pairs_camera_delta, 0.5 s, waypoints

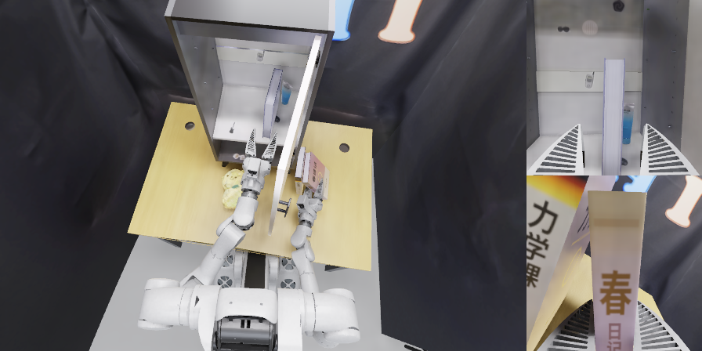R 267 29 1403, 31 -78 54, 82 -6 -57, 48. L 5 -157 1072, 21 -90 37, 98 19 -8, 74. Camera 1420, 1 -37 -93

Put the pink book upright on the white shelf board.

R: position x=+24 y=+1 z=-13 rotation rx=+2.3 ry=-10.6 rz=+4.7 grip=-44 | L: position x=-3 y=+8 z=+4 rotation rx=-0.7 ry=-0.8 rz=-0.1 grip=+1
